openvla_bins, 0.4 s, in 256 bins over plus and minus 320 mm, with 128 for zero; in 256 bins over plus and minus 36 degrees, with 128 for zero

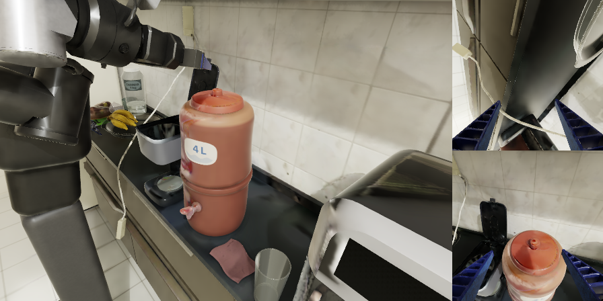R -81 -183 518, 48 -14 86, 86 25 -44, 103. L -575 -38 1077, 61 52 60, 36 -85 38, 80. Camera 589, 4 -87 -49

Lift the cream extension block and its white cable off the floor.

128 128 128 128 128 128 255 123 146 127 91 93 100 181
